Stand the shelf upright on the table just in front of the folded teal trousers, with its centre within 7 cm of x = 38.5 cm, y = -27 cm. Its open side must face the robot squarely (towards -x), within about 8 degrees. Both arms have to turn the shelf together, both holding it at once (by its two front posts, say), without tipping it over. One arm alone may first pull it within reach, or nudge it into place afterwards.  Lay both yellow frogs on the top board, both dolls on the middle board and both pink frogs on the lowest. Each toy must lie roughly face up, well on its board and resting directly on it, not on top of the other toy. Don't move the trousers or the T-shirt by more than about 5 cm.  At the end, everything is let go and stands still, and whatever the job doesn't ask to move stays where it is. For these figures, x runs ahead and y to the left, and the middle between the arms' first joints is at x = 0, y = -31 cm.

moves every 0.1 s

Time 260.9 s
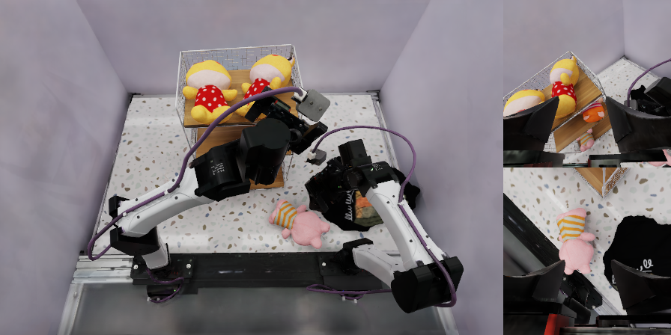C562 R549705335451584522566520572088 L517618353537507592584539463088

R506477534504497499500 L517510479503518506500
R502478533503496499500 L515509480503517505500
R500485522502497500500 L515513478504519506500
R500494509 L516519477504521508500
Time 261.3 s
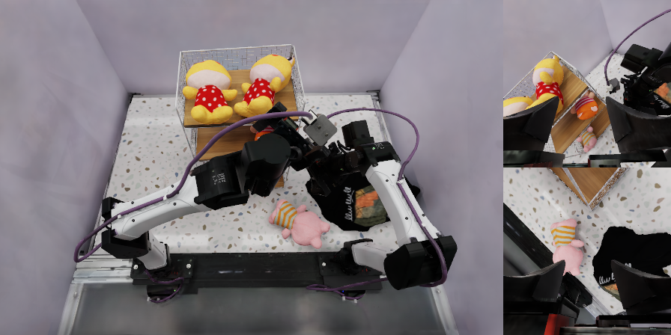C562 R551699346451584524565517574088 L522626347551512585573547450088

R500498499 L511512482504517505500
R500498498 L511513483503517505500
R499498499 L512517483503517506500
R499498500 L509515485503515505500
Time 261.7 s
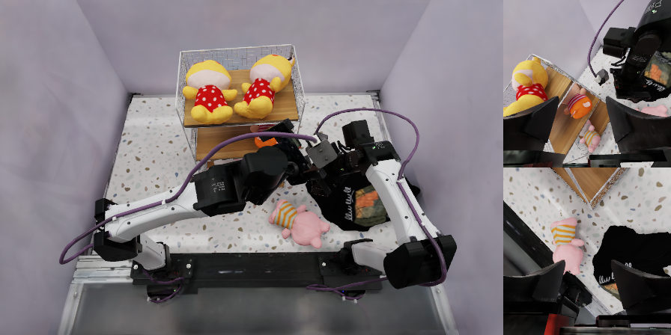C562 R551699346451584523565517574088 L525637342563519576557556439088

R499498500 L509520485503516507500
R500498501 L508523485503517507500
R500498501 L506520487503516506500
L505523488503516506500
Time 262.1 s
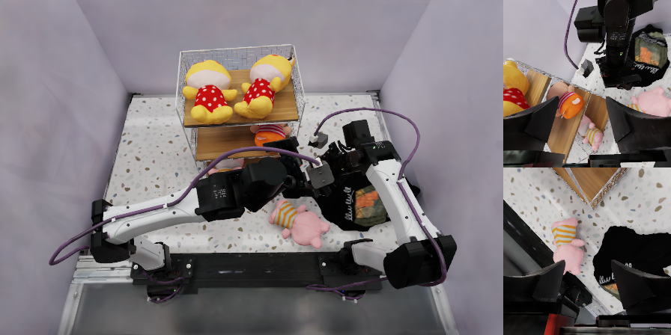C562 R551698346450584523564518574088 L527648338570527566540562432088

L505524489503516506500
L503523491503515505500
L502526492502515506500
L501527494502515505500
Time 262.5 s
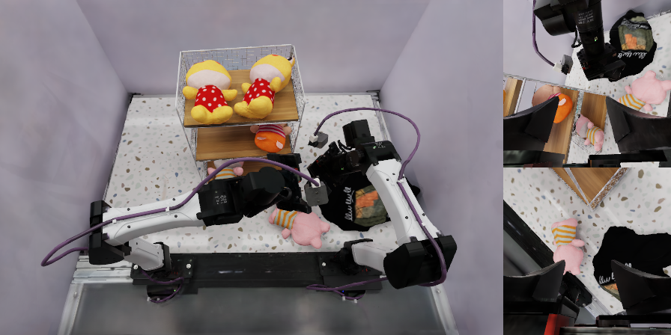C562 R551698346450584523564518574088 L527660334575536555522565427088

L499526496502515505500
L498529496501515505500
L498529495501516504500
L497531494501516504500
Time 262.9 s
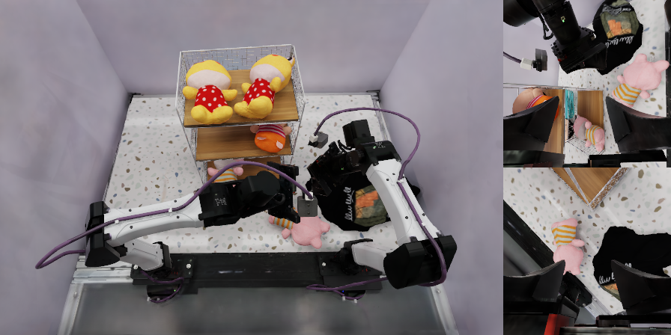C562 R551698346450584523564518574088 L526672332577544546507565425088

L496533494501516504500
L496531494501517503500
L496531494500517503500
L499518496500513500500
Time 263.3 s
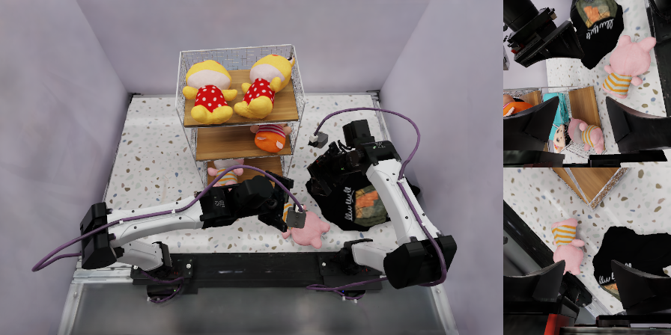C562 R551698346450584523564518574088 L522687330578553534490563423088

L499517495500513499500
L498520495500514499500
L494530495499515500500
L495521496500512500500
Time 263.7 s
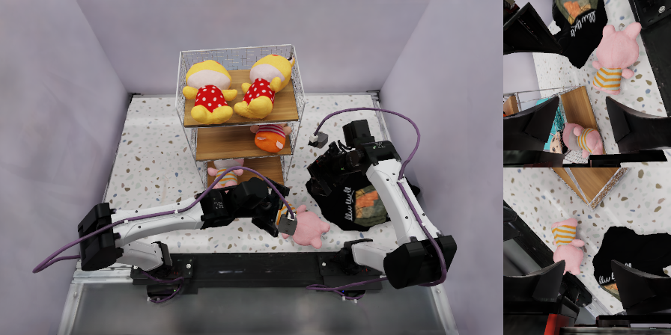C562 R551698346450584523564518574088 L519697328578558524478561424088

L497521495499513498500
L498521494499514497500
L495527494498514497500
L496522495499512498500
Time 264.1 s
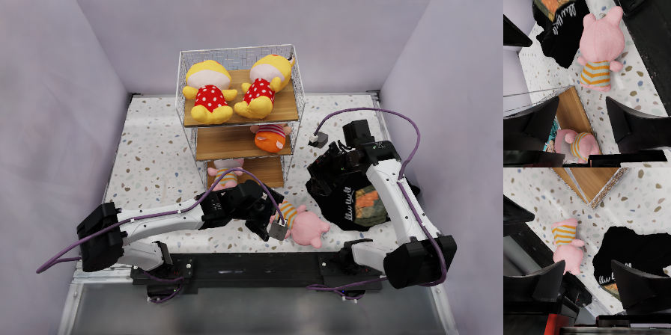C562 R551698346450584523564518574088 L516708327577562514468557424088

L503516496500511496500
L508512498500510495500
L509515500499508496500
L507518501499507497500
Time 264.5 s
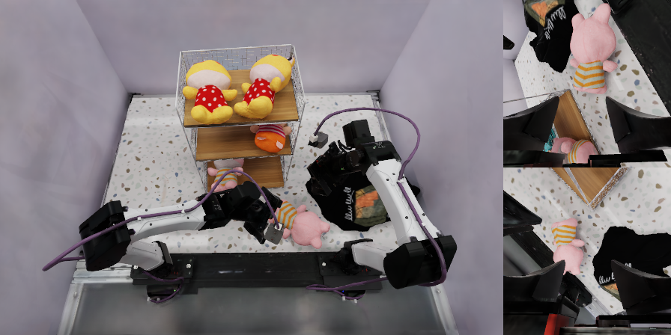C562 R551698346450584523564518574088 L515713325578562507462556427088

L506514501499506497500
L505510501499505497500
L505508501499505497500
L505508501499504497500
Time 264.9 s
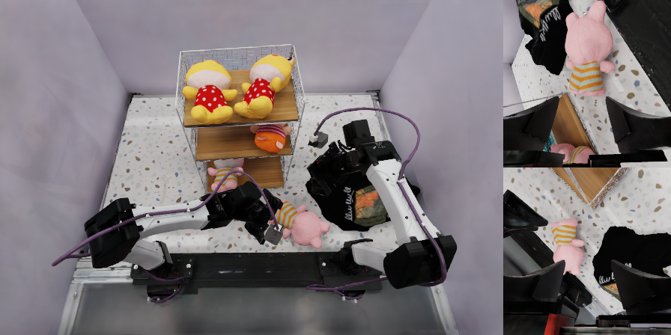C562 R551698346450584523564518574088 L516717325579562504459556428088

L504511500499504497500
L503511500499504498500
L503507501499503498500
L502503502499503498500
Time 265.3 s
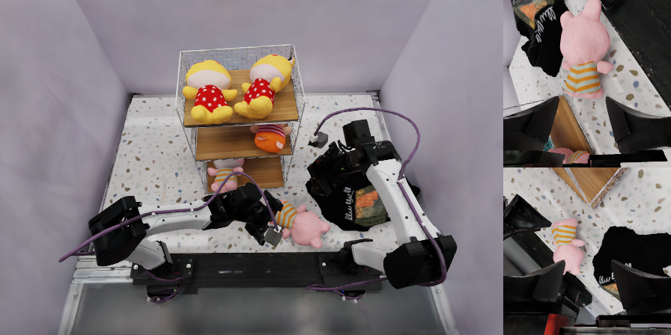C562 R551698346450584523564518574088 L517720325578562502458556428088

L502501502500502497500
L502501501500502497500
L502501501499502498500
L501501501
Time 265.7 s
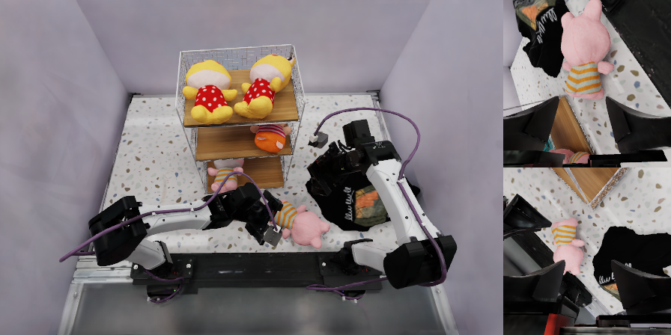C562 R551698346450584523564518574088 L517720325579561501458556429088

hold
hold
hold
hold
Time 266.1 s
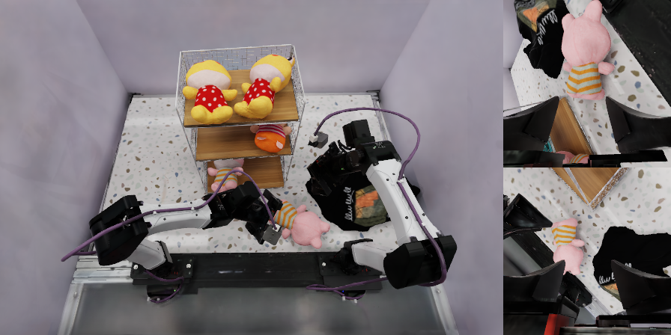C562 R551698346450584523564518574088 L517720325580560500458556429088

hold
hold
hold
L506505502503499498500
L512510503505498497500
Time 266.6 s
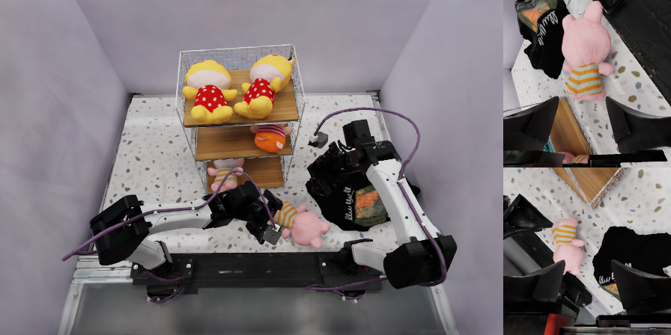C562 R551698346450584523564518574088 L518721326580559500458557429088

L519516505506497496500
L524516508508496495500
L526512509507497495500
L525508509506497495500
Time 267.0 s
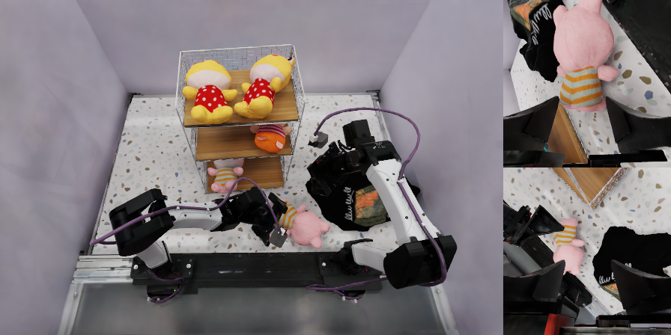C562 R551698346450584523564518574088 L522730327580559503459559431088

L522504510504497495500
L521499509504498495500
L521494508504498495500
L521492507503498496500
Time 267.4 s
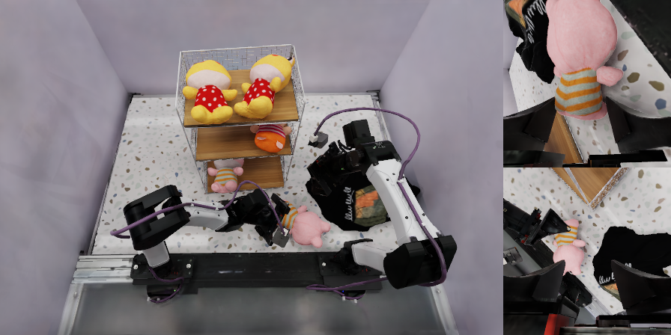C562 R551698346450584523564518574088 L525734329581558504460561431088

L520492506503498496500
L518492505502499497500
L516493504502499497500
L515495504
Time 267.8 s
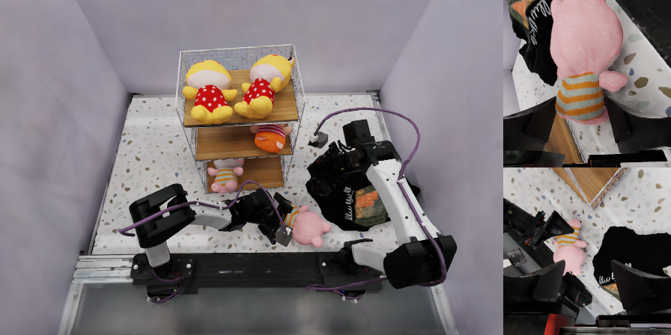C562 R551698346450584523564518574088 L528734330582557505461562432088

L514496504
L513497503
L510498502501498500460
L508498501501498501460
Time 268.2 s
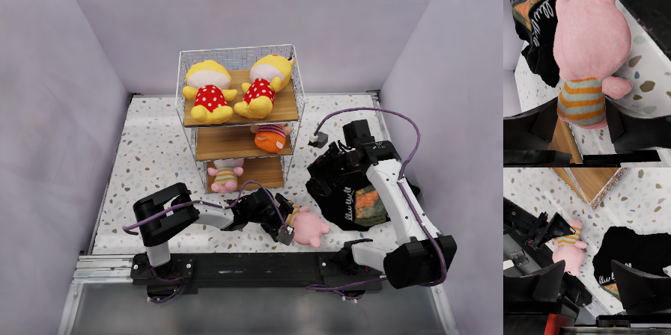C562 R551698346450584523564518574088 L529734331583555506462564433072

L507497500501498501460
L506498500500499501460
L506497500500499501460
L506497500500499501460
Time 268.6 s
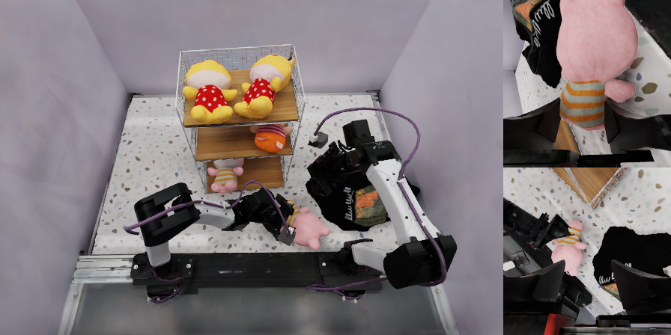C562 R551698346450584523564518574088 L530734331583556506462564433067

L504498500
L502498500
hold
hold
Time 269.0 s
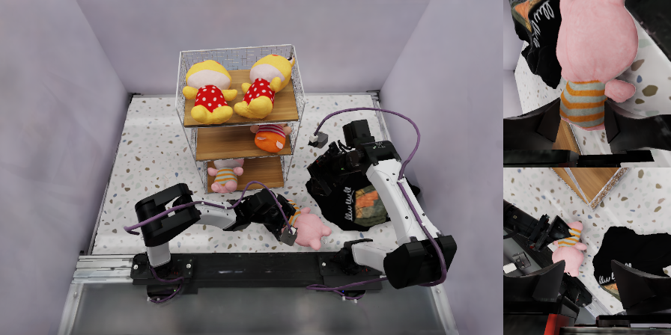C562 R551698346450584523564518574088 L531734331582556506462563433067

L501498501
L501498501
L501498501
L501498501
L501498501
L501498501
L501498501
L501498501
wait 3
R503495508501502500500 L500485500
R507489516502504500500 L500471500
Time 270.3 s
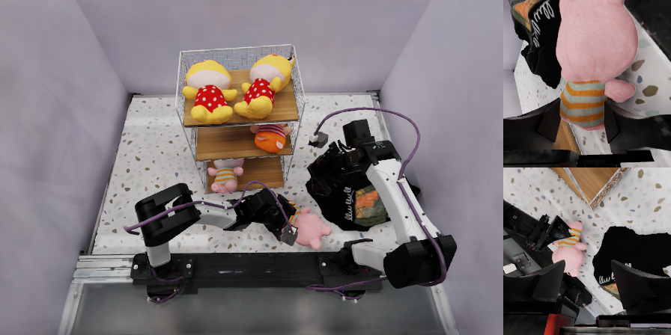C562 R551698346451584523565518574088 L531734331582557506462563432067

R511482526503506501500 L500458498495498499490
R514478531504508501500 L500446495491497497490
R510484521503505501500 L500454491484495496490
R505491509 L498471487477495497490
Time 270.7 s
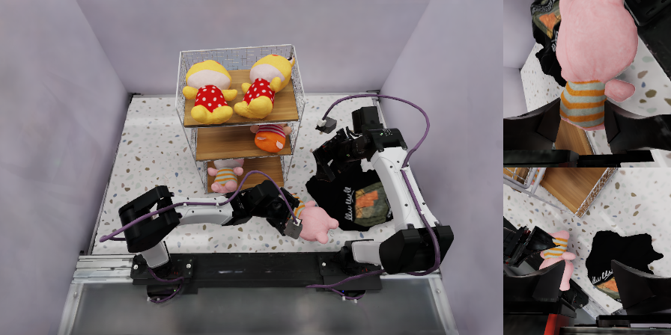C562 R555693355452582530570515569088 L533720331584554506467559427067

R500497500 L495490483472494500490
R499497498 L494499482470494501490
R499497499 L496497483469493500490
R499497500 L498493484470493498490
